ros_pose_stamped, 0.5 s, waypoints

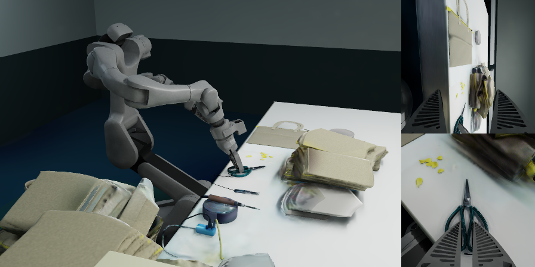R 567 -57 21, 31 29 -91, 69 -73 0, 23. L 357 256 157, 92 -2 -39, 38 -1 92, 119. Camera 998 -1730 808, -32 88 -34, 94 34 0
right_pose: {position: {x: 0.5666, y: -0.0571, z: 0.0211}, orientation: {x: -0.908, y: -0.360, z: -0.201, w: 0.078}}
right_gripper: {position: 0.0232}
left_pose: {position: {x: 0.3574, y: 0.2562, z: 0.1574}, orientation: {x: 0.596, y: 0.581, z: 0.390, w: 0.394}}
left_gripper: {position: 0.1187}

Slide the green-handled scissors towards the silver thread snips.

right_pose: {position: {x: 0.5682, y: -0.0573, z: 0.0207}, orientation: {x: -0.909, y: -0.358, z: -0.201, w: 0.077}}
right_gripper: {position: 0.0413}
